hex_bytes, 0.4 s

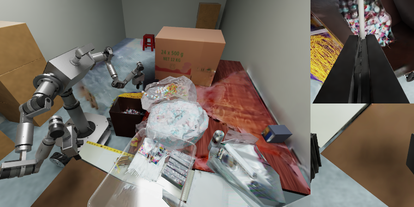R -462 761 443, -4 100 6, 42 7 -91, 72. L -189 858 1290, -13 99 8, -62 -1 -78, 0. Camera 968, 1 65 76, 100 -1 0

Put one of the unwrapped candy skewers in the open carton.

80080080080080080000D56391D9277AE7BC948FFF
